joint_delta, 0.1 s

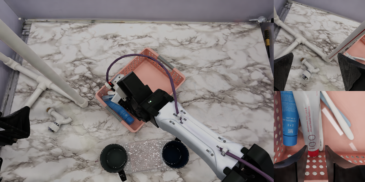R joints 43 115 88 -38 2 -12, 335 -2 67, 32 28 -90, 80 -59 10, 33. L joints 16 32 41 -20 13 -14, 255 335 272, 98 6 -20, 11 -96 27, 86. Camera 148 0 756, 34 1 -94, 2 -100 0

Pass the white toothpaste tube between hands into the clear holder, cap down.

R500501494497491488501
